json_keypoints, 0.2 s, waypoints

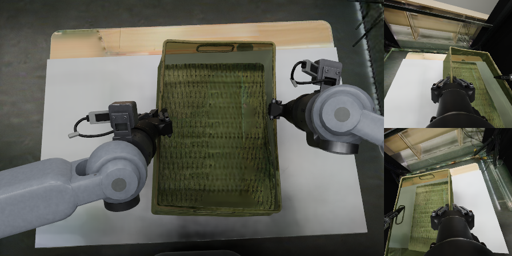R 451 -176 186, 39 16 -91, -8 -97 -21, 14. L 458 64 194, 63 -22 -75, -8 -97 22, 11. Camera 117 15 1088, 32 -1 -95, -4 -100 0
{"right": {"points": [405.1, -195.7, 295.2, 452.8, -159.6, 189.8, 450.0, -192.7, 182.7]}, "left": {"points": [382.5, 90.3, 283.2, 456.5, 48.9, 196.9, 459.0, 78.8, 190.2]}}

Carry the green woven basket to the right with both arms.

{"right": {"points": [408.4, -226.2, 295.7, 457.0, -199.0, 189.0, 454.8, -218.4, 184.9]}, "left": {"points": [387.9, 59.5, 283.7, 461.7, 21.6, 196.4, 463.8, 41.0, 192.1]}}
